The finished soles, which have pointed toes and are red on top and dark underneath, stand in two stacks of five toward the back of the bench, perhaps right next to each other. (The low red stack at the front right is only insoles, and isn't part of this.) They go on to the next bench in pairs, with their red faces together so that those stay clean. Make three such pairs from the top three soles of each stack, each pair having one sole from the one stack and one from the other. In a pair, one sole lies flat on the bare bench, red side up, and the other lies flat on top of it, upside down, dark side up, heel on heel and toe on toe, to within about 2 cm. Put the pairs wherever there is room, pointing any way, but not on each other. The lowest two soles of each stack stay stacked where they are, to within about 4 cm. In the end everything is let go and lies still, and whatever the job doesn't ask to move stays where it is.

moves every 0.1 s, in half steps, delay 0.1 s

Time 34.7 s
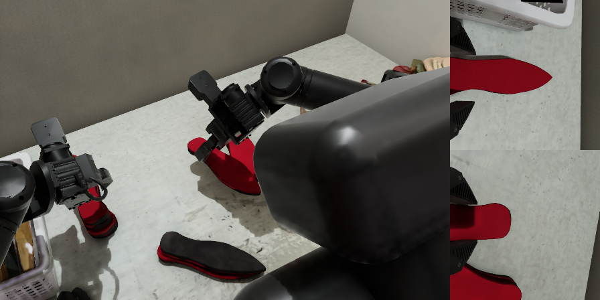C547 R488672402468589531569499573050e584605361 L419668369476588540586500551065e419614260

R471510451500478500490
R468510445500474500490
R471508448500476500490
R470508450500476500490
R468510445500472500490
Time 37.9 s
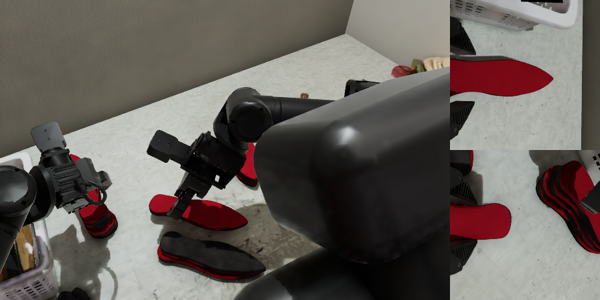C547 R469684370457590510523500597050e574607360 L418672369476588541586500551065e419614259

R503528495499498497517 L505528496498500499460
R503514495499498497517 L506512497498500499460
R499504497500498500515 L504504500500500500460
R501504498500500500507 L502504501500500500460
R503504499 L503504499500500500460
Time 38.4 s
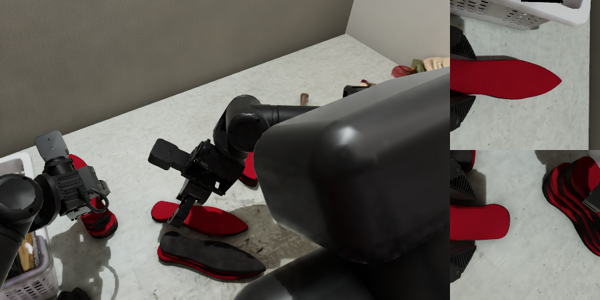C547 R469688369457590509522500598065e573609359 L418676369476588540586500551050e420616259

R504506497 L503504499500500500460
R502506496
R501504498
R500474500504496505500 L503486499500502496490
R500448500511490508500 L503470499501502494490
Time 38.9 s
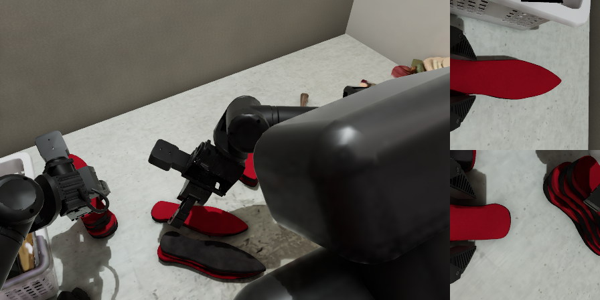C547 R470688369457590510522500598066e575608359 L418676369476588540586500551049e420615259

R504426502519484515500 L505444498503504486490
R505420503526480520500 L507424499505506482490
R513438498526478523500 L517430498507506479490
R520458492525478522500 L534446491506508476490
R526472489524478519500 L542462484507508474490
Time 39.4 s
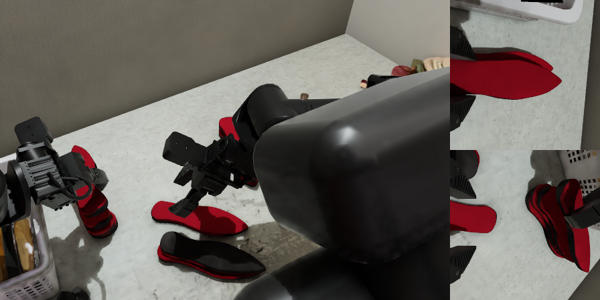C547 R471672369441579518507483598066e588605361 L423664367494590543587484547049e417611257

R524474488524478519500 L543468482507508474490
R525474486526478520506 L546474481505508473490
R527474487526478520506 L548472482505508473490
R526476484524478519506 L546472481505508473490
R526476489525480517500 L547472479505510473490
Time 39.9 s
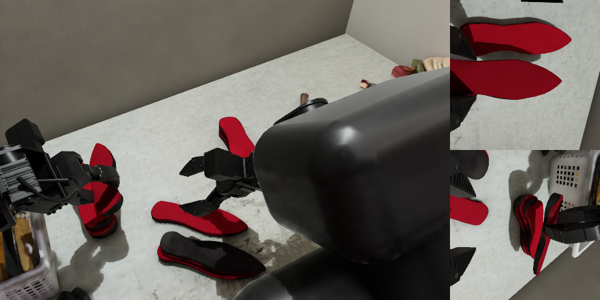C547 R476663367423560521494460591070e607601359 L436657363519586546583460540049e415610251

R526476489525480517500 L547472479505510473490e502508483
R526474489524478519500 L547472479505508473490e505510482
R526476489522478518500 L548472482505506473490
R528480494522480518500 L549472480505508473490
R525478495524480519506 L549472480507510474490
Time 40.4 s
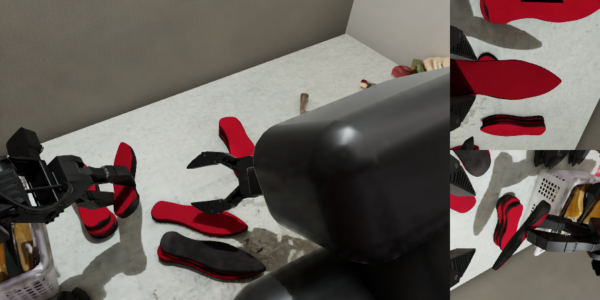C547 R481654364410540516486438578072e620597355 L448650358543577547573439532049e415612247

R526478498525482517506 L547472479505508473490
R524476497526482520506 L547472479505508473490
R524474497526480520500 L547472479505508473490
R524478497525480517500 L550472479505508473490
R523474499526480520500 L550472479505510473490
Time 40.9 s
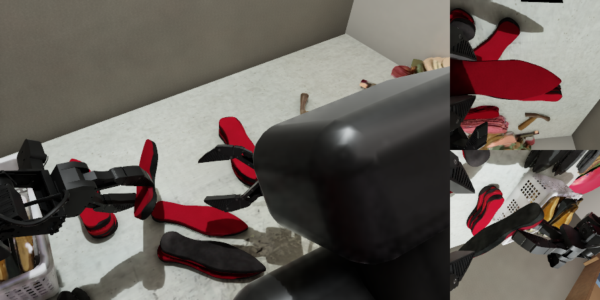C547 R486646362402519504487420558079e625596352 L461643353564561547558422524049e416614244

R523472499526480520500 L551470480506510471490
R520472501526480520500 L549470480506508471490
R516466499526480520505 L550470479506508471490
R516466499526480520505 L551470480506510471490
R519464499527480521506 L551466480504510471490
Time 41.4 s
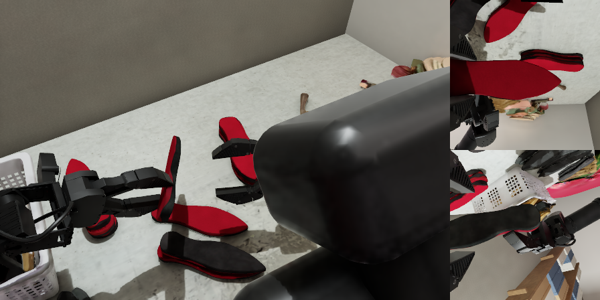C547 R492639359401501487494407536081e624595353 L474637347580541543538409516049e419618242

R518466500527480521500 L550462479503508472490
R516466499525480522500 L547464479505508473490
R514466498525480522500 L547462479507508474490
R512470499521484516500 L536468483504506480490
R508474502518488514500 L527472487504506484490
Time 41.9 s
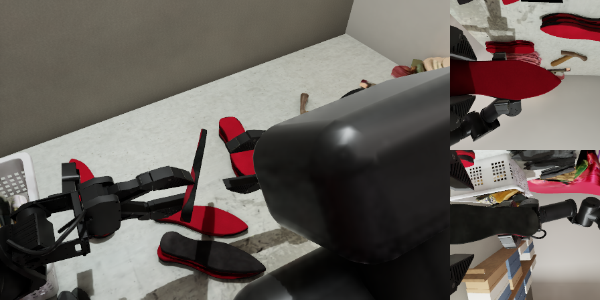C547 R497631357406488468507401515085e619596356 L486629343590520539517402511049e423623241

R504482502509494509500 L515482492503504490490
R497492501 L506492497
R497496501 L501496498
R497496501 L501494498
R497496501 L501494498
R499496502 L501494498
L501494498
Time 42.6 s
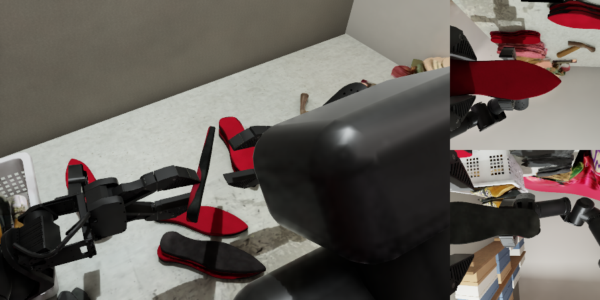C547 R498628357408486463511401510085e617595357 L488626342592514537511401510049e424625241

L500496500
hold
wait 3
R482498500503500499500
R463494501505500498500
R456492502
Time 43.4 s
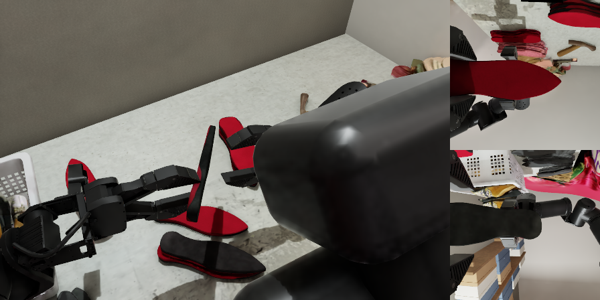C547 R496628358408487463511401509085e616595358 L488626342592514537511401510049e424625241

R457494505
R476498503500500500460
R493500501500500500460
R501502503500500500460
R500502500500500500460
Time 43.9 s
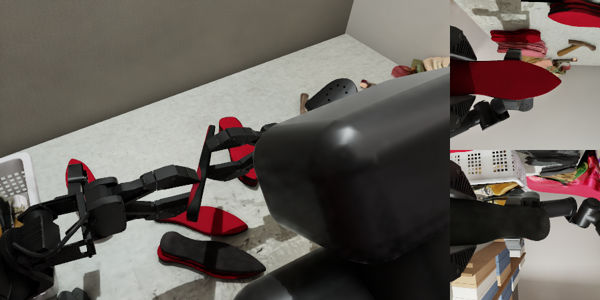C547 R489627358408487463511401508062e612596360 L488626342592514537511401509049e424625241

R500502500500500500460
R500502500500500500460
L502500501500500500518
L502500501500500500518
L501500498500500500516
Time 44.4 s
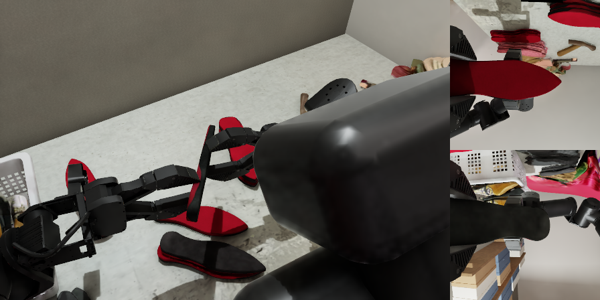C547 R489627358408487463511401508062e612596360 L488626342592514537511401509055e424625241

L500502500499500502507
hold
L500504500
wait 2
R514502498494504495490 L481502501500498504500
R530506498489510492490 L467498503499498506500
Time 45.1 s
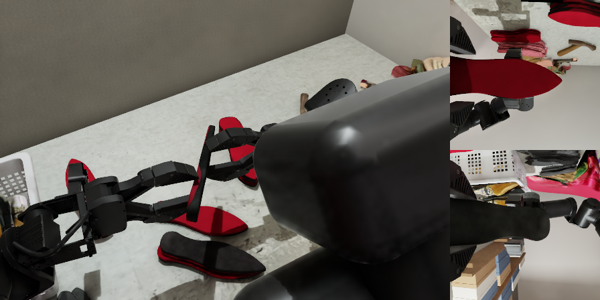C547 R489627358408487463510401508062e613596359 L488626342592515537512401510066e423624241

R531518501482516486490 L443498509498496512500
R521528500476518481490 L431502511497494519500
R513518498484510487490 L452500509498496512500
R504524500483512489490 L463510510499496515500e478468502
R495532506477518483490 L459526514497494523500e477466501
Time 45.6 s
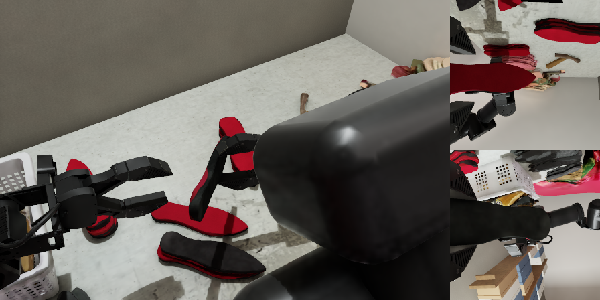C547 R494632359403494477501403522062e622595355 L476626343588526540523403512066e418617241

R496544500473520479490 L450528521497492528500
R495540502474520482490 L458532521494492529500
R496542500474520482490 L460532520495492527500
R497542501473520479490 L461532518497492528500
R496540500473520479490 L461532518497492528500
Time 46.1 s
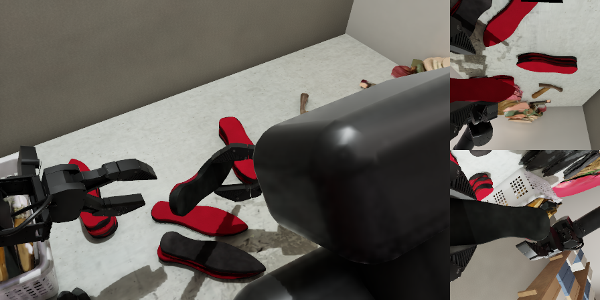C547 R492642361400508495491411545062e626595352 L464635348576548544544412519066e415611242

R495538502474520482490 L460530520497492528500
R494538499474518482490 L460530520497492528500
R496540500474518480490 L461530518497492528500
R494538499474520480490 L461530518495492527500
R494536499474520482490 L461530518495492527500
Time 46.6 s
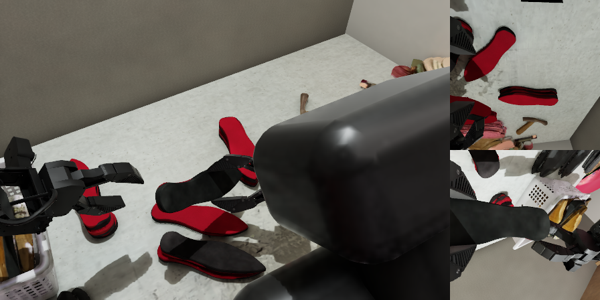C547 R491653363404527510487427567062e628595351 L453644353558567547563427526066e413609243

R490530497474518482490 L462530521497492528500
R491528500475518483490 L465530520498492526500
R489522499477518483490 L465530520496494525500
R490520502475518483490 L465530520495494527500
R488514501475518483490 L464530522497492528500
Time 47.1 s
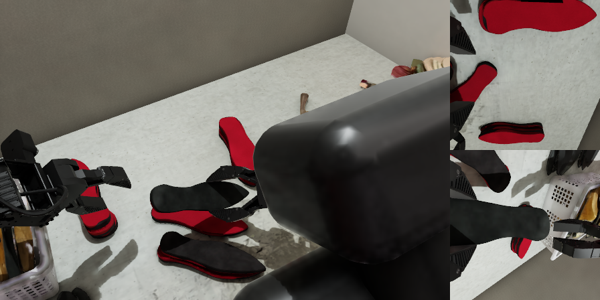C547 R490664364414548519489448585062e625597352 L442653358535581547577447534066e414609246

R489512503477520483490 L465530520498492526500
R487508502477520483490 L467530519496492525500
R487508502477518483490 L465530520495492527500
R487504504477518483490 L467530521495494527505
R490508506477520483490 L465530520496494525505
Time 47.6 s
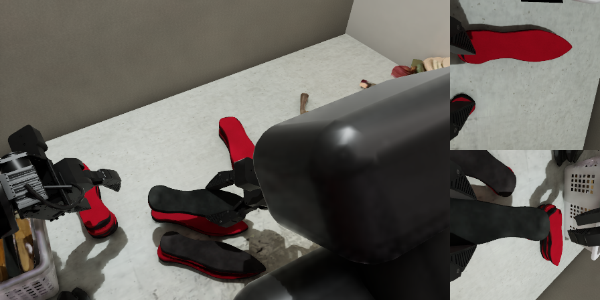C547 R490671363429568520499471596062e616599356 L431662362509589545585469542067e415611251

R489506508479520484490 L465530520496492525500
R489508508481518485490 L468528517497492523500
R489500508487512491490 L483518511499496515500
R492500507488510494490 L484516510498498512500
R495504506487510491490 L483514511498496512500
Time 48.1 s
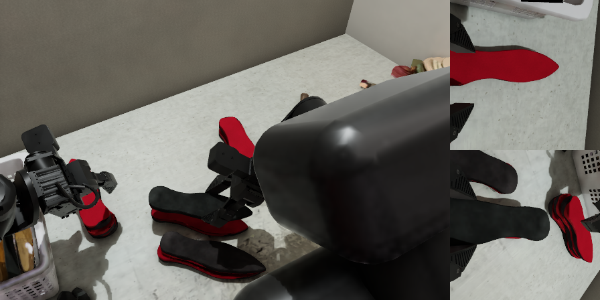C547 R489675364442580516511488599062e606602360 L423668366489590543587488548071e417613255

R494504508489510492490 L488514510497496510500
R492500507491508495490 L490510506498498508500
R495498504495506497490 L493506505
R495498504495504497490 L493506505500498504500
R495498504495504497490 L492506507499498506500
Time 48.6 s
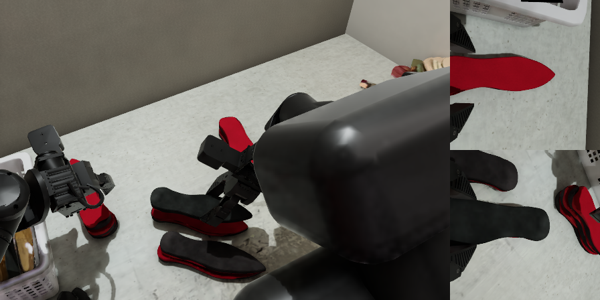C547 R489677364449585513518496598062e601602361 L420671368481589541586495550071e418614258

R495498504495506497490 L495508506499498506500
R496500503493506496490 L493508505499498506500
R495498504495504497490 L495506504
R495494506
R496494503
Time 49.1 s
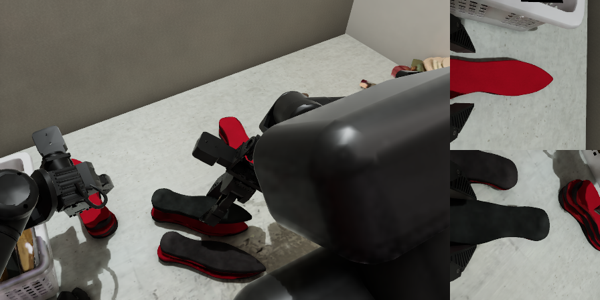C547 R489678364452587510522500598062e598603361 L418673368476589540586500551071e419614259

R496494503
R496494503
R497494501
R497496501
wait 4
R498518499
R496536500
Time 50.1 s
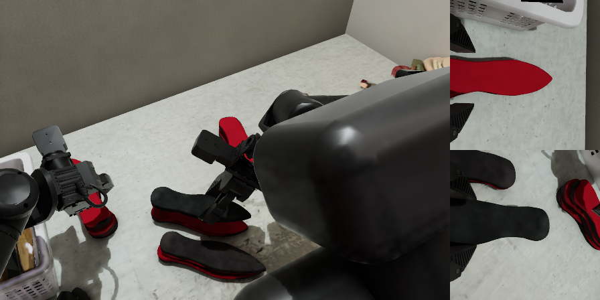C547 R488677365451587511522500598062e598603361 L418673369476589540586500551071e419614259

R502548496
R505548494
R505530496501500498522
R505516496499500497522
R501506498500500500520
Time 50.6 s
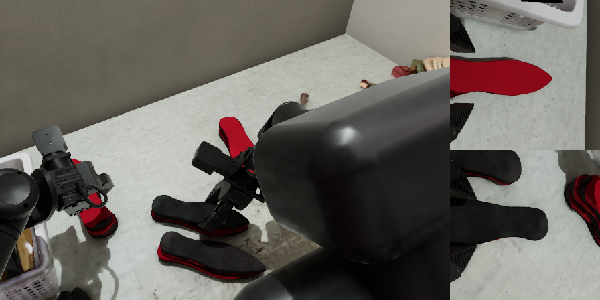C547 R488685365452587511522500598068e597606360 L418673369476589540586500551071e419614259

R503504499500500500509
R505504498
R505506498
R504506497
R504504497
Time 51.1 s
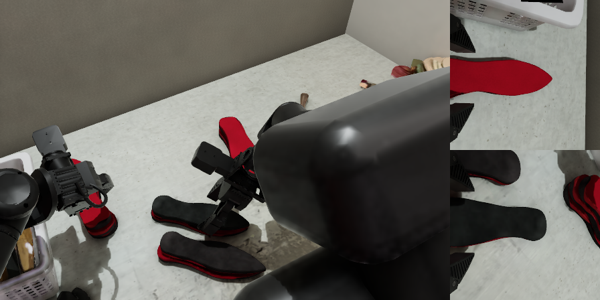C547 R488685365451587511522500598083e597606360 L418673369476589540586500551071e419614259

R503476499500502500500
R502450501500504500500
R500432534502516501500
R508432563502528501500
R514458577500532500500
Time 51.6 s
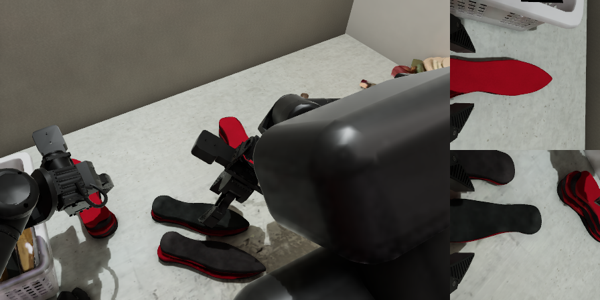C547 R489677367453587514530500596083e597604361 L418673369476589540586500551071e419614259

R515482580500530500500
R513496566500526500500
R514496564499526502500
R517498567499530502500
R516498565500526500500
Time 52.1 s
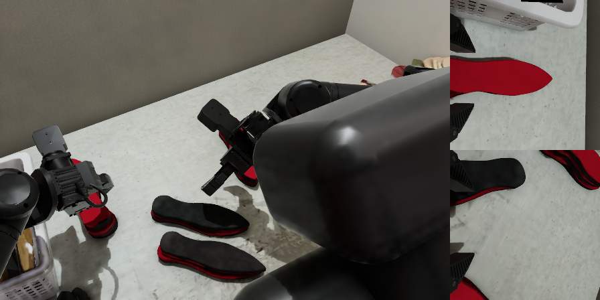C547 R493673385459587525553500585083e598602361 L418673369476589540586500551071e419614259

R515498562500526500495
R514496568500528500495
R511496560500526500500
R511496560499526502500
R512494567499528502500
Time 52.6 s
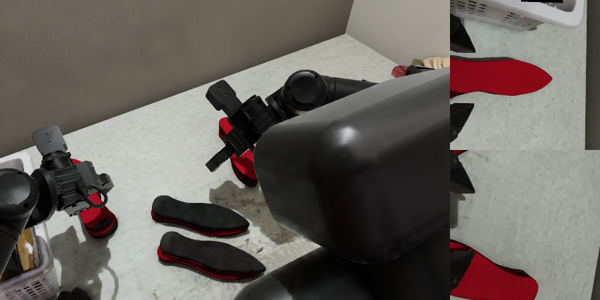C547 R498673401466588534571500570079e597603361 L418673369476589540586500551071e419614259

R514496564500526500500
R510494562500526500500
R512494567499528502500
R510494562499526502500
R511494557500524500495
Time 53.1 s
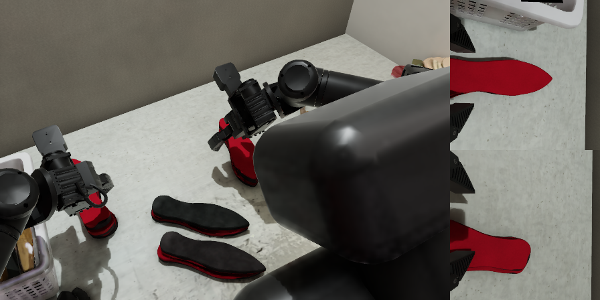C547 R502673417476588541586500551079e592603362 L418673369476589540586500551071e419614259

R507494551500520500495
R507494547499518502500
R506494537499516502500
R503494524500512500500
R499494520500508500500
